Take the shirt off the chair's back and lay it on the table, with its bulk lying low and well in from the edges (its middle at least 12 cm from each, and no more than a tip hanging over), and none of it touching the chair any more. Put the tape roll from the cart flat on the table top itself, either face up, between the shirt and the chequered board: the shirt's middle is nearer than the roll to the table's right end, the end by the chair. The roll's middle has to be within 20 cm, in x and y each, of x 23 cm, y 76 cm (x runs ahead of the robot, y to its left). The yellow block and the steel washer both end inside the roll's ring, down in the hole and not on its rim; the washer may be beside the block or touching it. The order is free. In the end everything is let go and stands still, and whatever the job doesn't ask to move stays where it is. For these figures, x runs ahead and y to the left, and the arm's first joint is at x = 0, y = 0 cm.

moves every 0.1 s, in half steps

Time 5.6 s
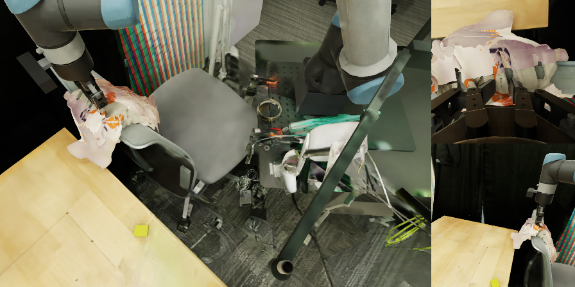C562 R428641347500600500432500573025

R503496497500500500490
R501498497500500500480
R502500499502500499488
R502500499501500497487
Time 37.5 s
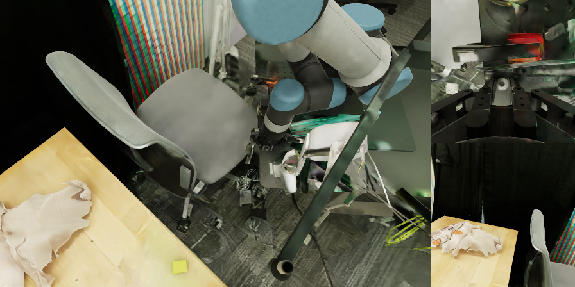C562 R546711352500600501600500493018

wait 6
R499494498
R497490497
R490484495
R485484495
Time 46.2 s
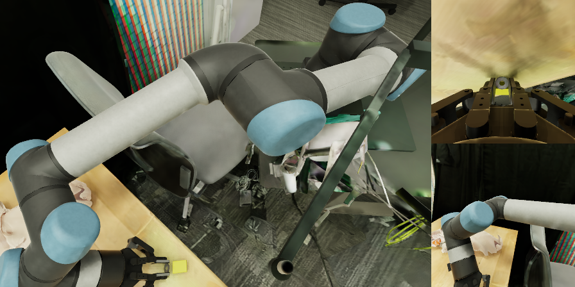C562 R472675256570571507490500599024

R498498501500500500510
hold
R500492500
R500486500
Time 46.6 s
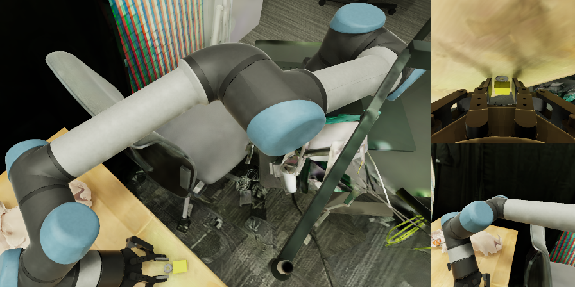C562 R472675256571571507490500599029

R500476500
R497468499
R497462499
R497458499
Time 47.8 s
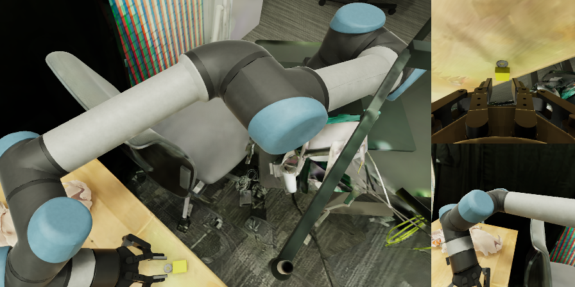C562 R472668256570571507490500599029

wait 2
R499496503
R494490513
R488482526501502502500
R482474543500502504500
R481468556498504505500
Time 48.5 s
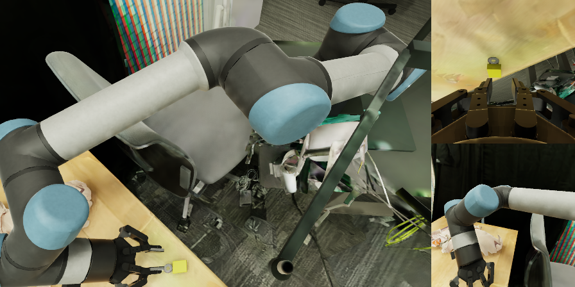C562 R470664261569572506491500600029

R480462572498504505500
R485458585498506507500
R492456597498506507500
R503458606498508507500
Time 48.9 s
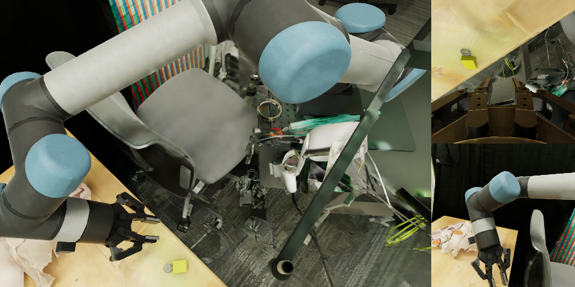C562 R468657276567574503494501600029

R513460613498508507500
R525462619501508508500
R539466622501508508500
R551472620501508508500
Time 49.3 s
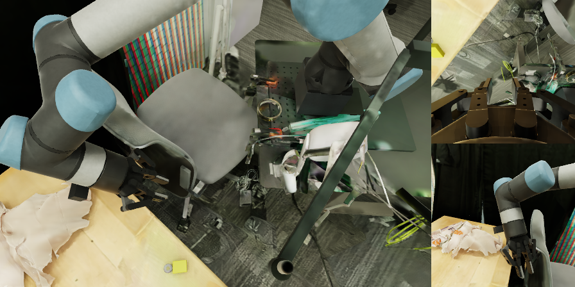C562 R473650298563578500500501600029

R561480618499506509500
R568486611499506509500
R575492604501506508500
R576498593500508506500
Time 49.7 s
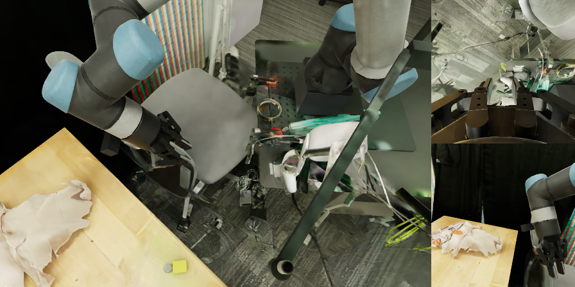C562 R486648317559581497504501600029

R573502581500506506500
R568506568500504506500
R559506555501504504500
R545506541
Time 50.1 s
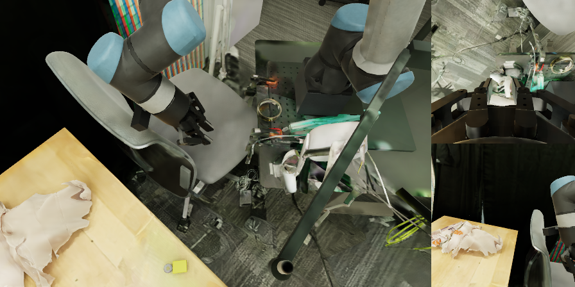C562 R498648329556583496507501600029

R526504524501502502500
R512504510
R503502503
hold
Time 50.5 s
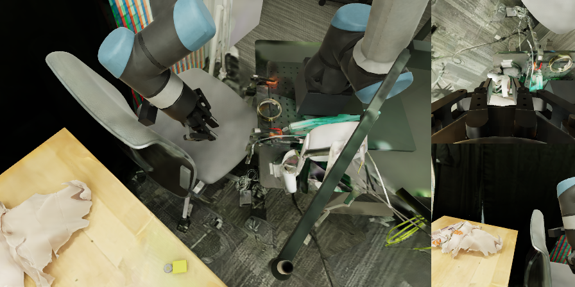C562 R500648331555583495507501600029

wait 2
R499514515
R501548555501498497500
R511592609503494497500
R531632661506490493500
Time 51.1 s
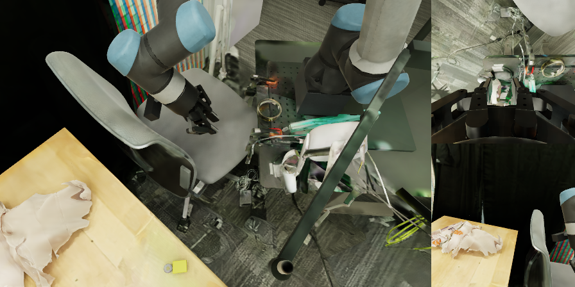C562 R501659344556583498505499600029

R561650691505488492500
R598652703504486488500
R633640694503486484500
R658616671499486481500
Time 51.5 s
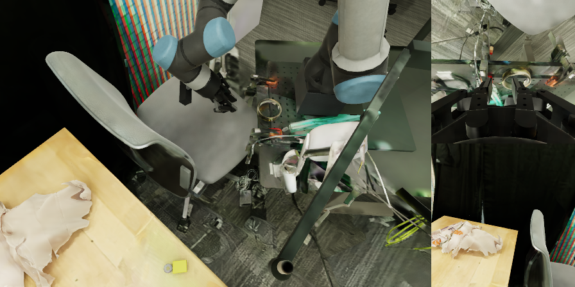C562 R520685379562578505497497600029

R667586638497488480500
R660558600495490481500
R629534565496492484500
R585518534498494490500
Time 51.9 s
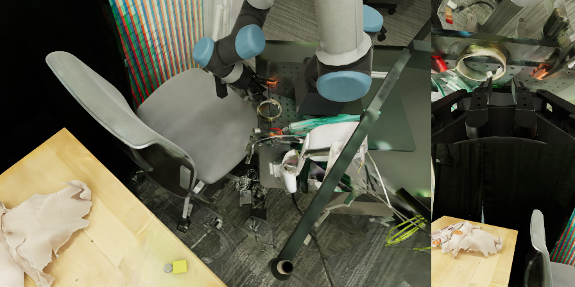C562 R546695397569572507490499600029

R539506513
R511504502
hold
hold
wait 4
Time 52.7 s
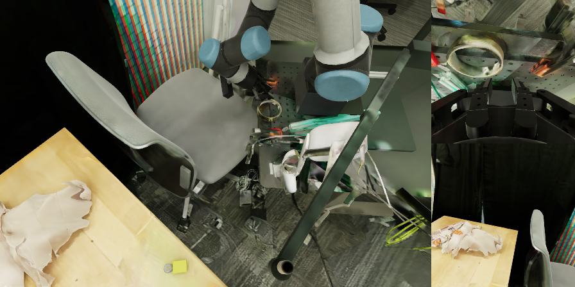C562 R549695398570571508489500599029

hold
R500510500
R501518502
R501526502
R501526502
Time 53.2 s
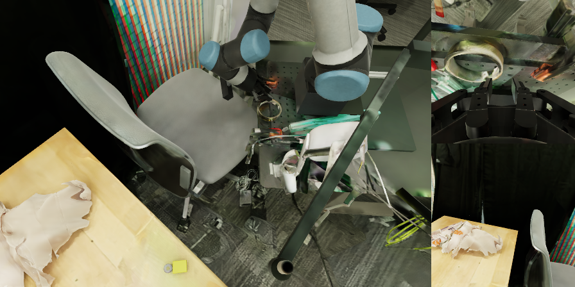C562 R549699398570571508489500599029

R501526502
R501526502
R501522502
R501520502
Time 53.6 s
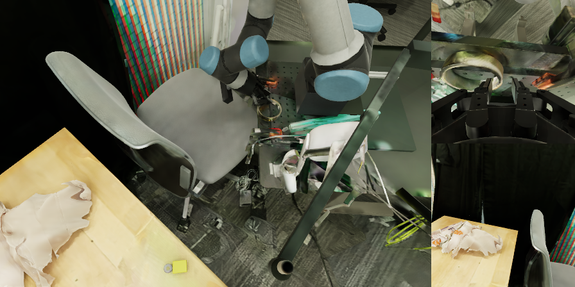C562 R549703398570571508489500599029

R501514502
R501512502
R498508501
R498506501
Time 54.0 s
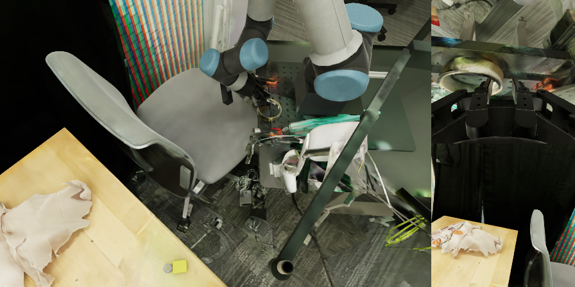C562 R549705398570571508489500599029

R498504501500500500471
R501502502500500500471
R501500502500500500473
R500498500500500500488
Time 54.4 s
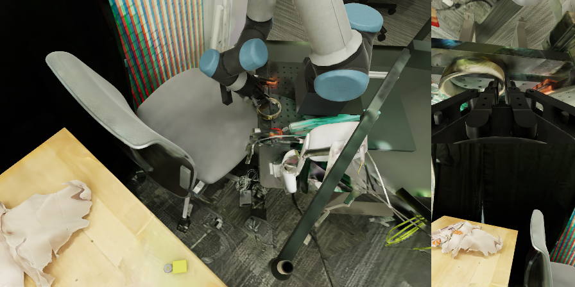C562 R549705398570571508489500599008

R502498499500500500492
R500498500500500500492
R500492500500500500492
R500486500
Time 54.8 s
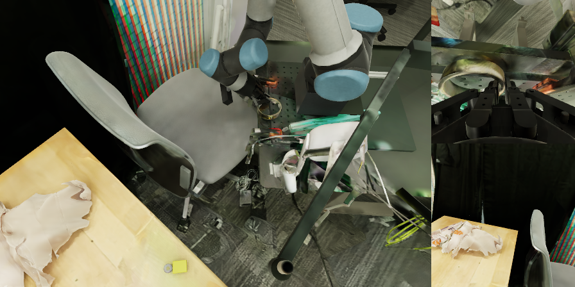C562 R549705398570571508489500599008

R500480500
R500478500
R500476500
R500476500
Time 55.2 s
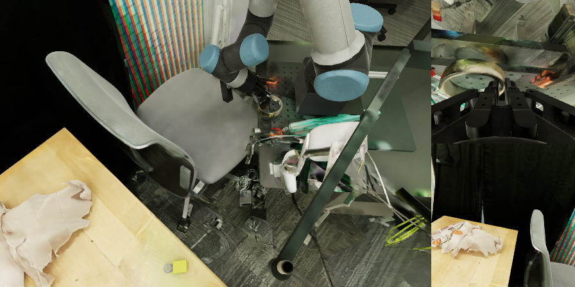C562 R549701398570571508489500599008

R500476500
R500476500
R500484500
R500492500
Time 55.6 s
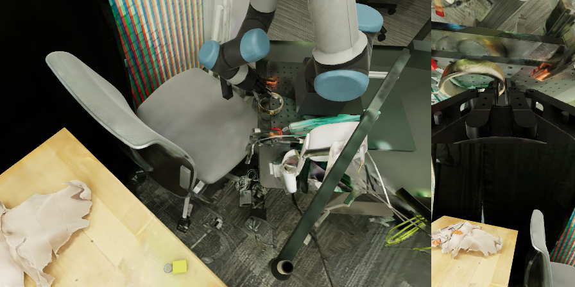C562 R549697398570571508489500599008

hold
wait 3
R483498494499502503492
R432488472500508511492
R363468438499514520492
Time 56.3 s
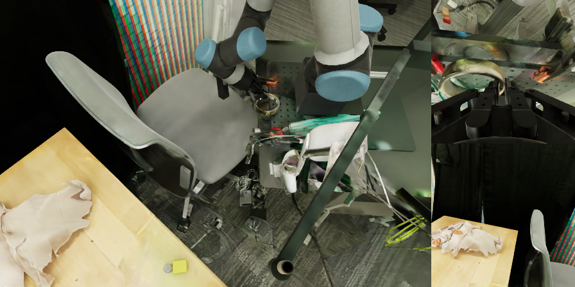C562 R542696395568573505492500600008

R305434392497520527492
R283388342492524529492
R358414383493516520492
R376384359488516519492
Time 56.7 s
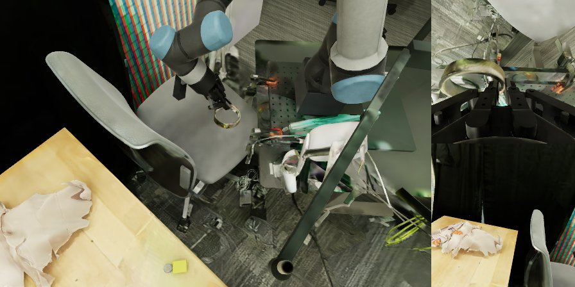C562 R511680373557582495504504600008

R390350328485516516492
R404364348487516516492
R442366357486512509492
R465374372488512507492
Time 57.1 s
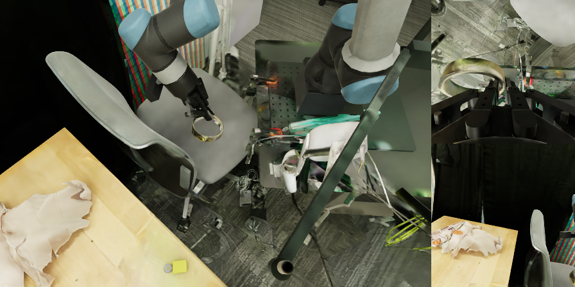C562 R496656346549586483512513598008

R466368370488510507492
R488438440494506502492
R498484484
hold
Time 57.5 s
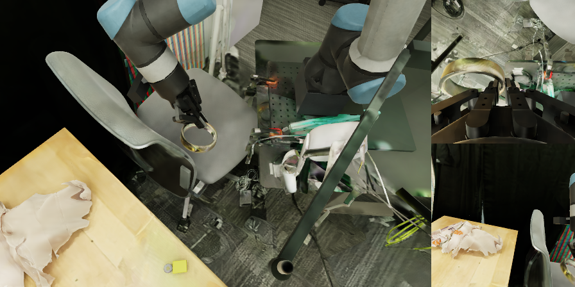C562 R493644334547586478515517597008

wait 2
R493500494
R482500481501498497492
R464500460502494495492
R448504436505490492492
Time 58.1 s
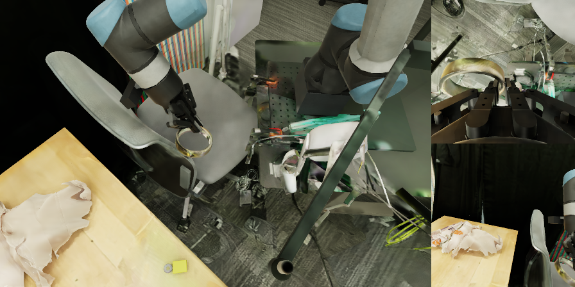C562 R489644330549585480513516598008

R438510414507488489492
R435520396508488486492
R439530378510486486492
R447540364512486487492
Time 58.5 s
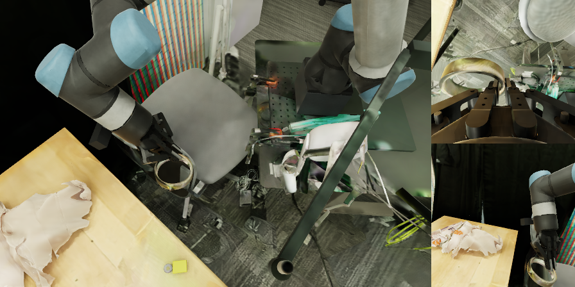C562 R478647310557582488506510599008

R460550355512484487492
R477560355512484487492
R493566357512484487492
R508568367513486489492
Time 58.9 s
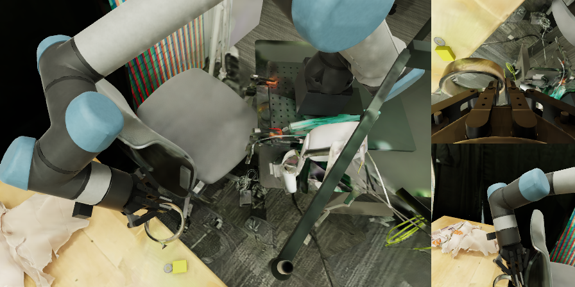C562 R474657284563577500497502600008

R518566382514488491492
R524560404512488493492
R522550428509492495492
R516534458505494496492
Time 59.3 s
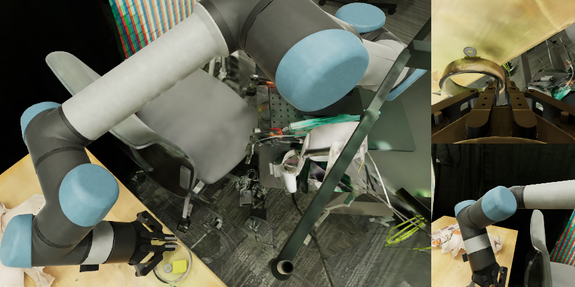C562 R477666267566574509490496599008

R508518482
R503508497
R502506499
R503506501
R500504500
R501504502
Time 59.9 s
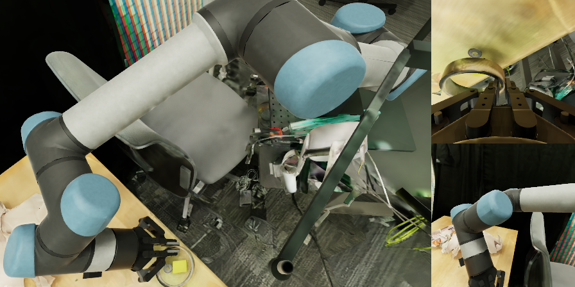C562 R478667266567574510490495599008

hold
hold
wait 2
R497506499
R496514500
